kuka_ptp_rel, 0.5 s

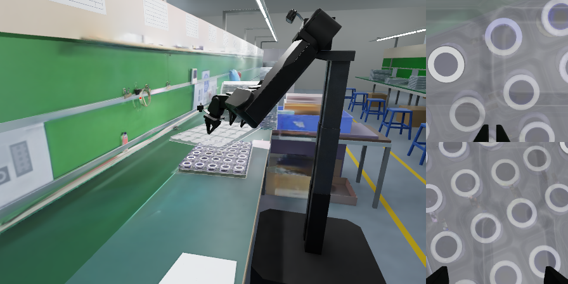R joints -31 31 69 -106 -39 4 52, 326 -5 161, 22 56 -80, 94 -35 1, 60. L joints 38 -23 -68 92 44 42 -68, 446 83 136, 34 -10 -94, -30 -95 -1, 4. Camera 113 1248 472, 25 -92 -31, -97 -26 0

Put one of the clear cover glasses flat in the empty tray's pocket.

R: PTP_REL {A1 0.47, A2 1.58, A3 -1.57, A4 -2.29, A5 -2.32, A6 -4.80, A7 4.89}
R: GRIP(60.6)
L: PTP_REL {A1 -2.81, A2 -7.49, A3 3.46, A4 3.81, A5 2.14, A6 -0.79, A7 2.13}
L: GRIP(0.0)
